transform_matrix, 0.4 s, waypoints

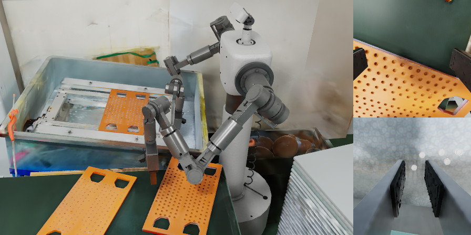R 316 -202 -170, 10 -16 -98, 14 98 -15, 20. L 478 429 80, -1 -1 -100, 4 -100 1, 94. Camera 504 1620 1180, -9 -82 -56, -99 11 0
right matrix: -0.985 0.140 0.104 0.316 0.122 0.979 -0.161 -0.202 -0.125 -0.146 -0.981 -0.170; gripper: 0.020
left matrix: 0.999 0.038 -0.007 0.478 0.037 -0.999 -0.007 0.429 -0.007 0.006 -1.000 0.080; gripper: 0.094

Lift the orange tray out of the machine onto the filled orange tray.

right matrix: -0.964 0.247 0.104 0.310 0.234 0.965 -0.120 -0.209 -0.130 -0.091 -0.987 -0.078; gripper: 0.019
left matrix: 0.959 -0.282 0.027 0.486 -0.282 -0.960 -0.008 0.344 0.028 0.000 -1.000 0.091; gripper: 0.080
